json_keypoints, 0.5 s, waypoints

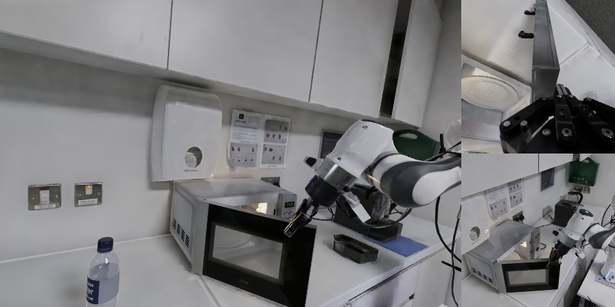R 285 518 236, 36 31 -88, -65 76 0, 0. Camera -119 960 484, 86 -51 -10, -50 -86 10
{"arm": {"points": [241.5, 480.7, 341.5, 291.3, 510.0, 235.9, 278.4, 525.2, 235.9]}}

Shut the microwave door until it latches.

{"arm": {"points": [356.0, 372.4, 315.3, 435.1, 377.6, 224.6, 431.2, 397.3, 224.6]}}
